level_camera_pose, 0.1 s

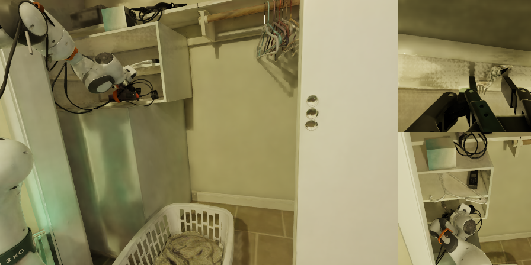R -379 22 1130, -1 51 86, -100 1 -2, 36. Camera 859, -2 22 98, 100 8 0
R405505533499551586400501498036

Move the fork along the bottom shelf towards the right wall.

R405499525498550587400500498035
